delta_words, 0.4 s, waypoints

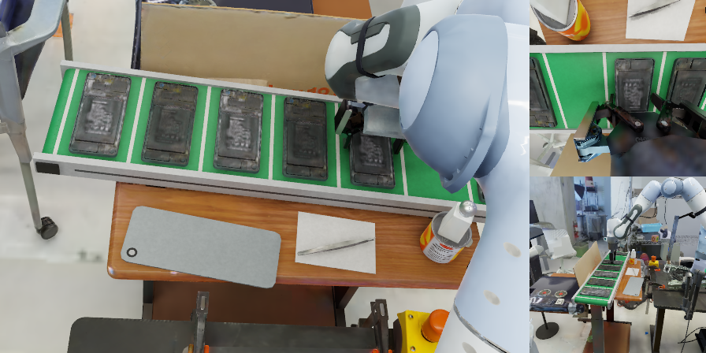R 310 847 655, 0 100 -1, -100 0 3, 83. Camera 893, 13 82 56, 99 -15 0

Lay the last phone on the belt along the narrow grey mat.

R right 2 up 16 tipaway 1 open 5
